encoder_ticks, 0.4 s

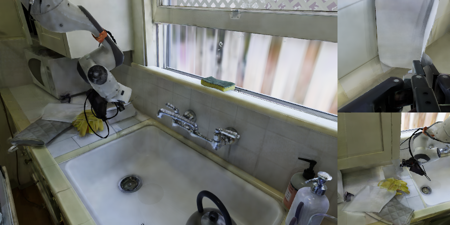R joints 32 31 -3 -114 129 161 -85, 590 329 105, 47 55 -69, 1 78 63, 9. Camera 169 -542 554, 58 67 -47, 76 -65 1
2408,2405,2013,749,3511,3878,1086,9

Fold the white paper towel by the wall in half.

2452,2498,1986,827,3591,3899,1020,2
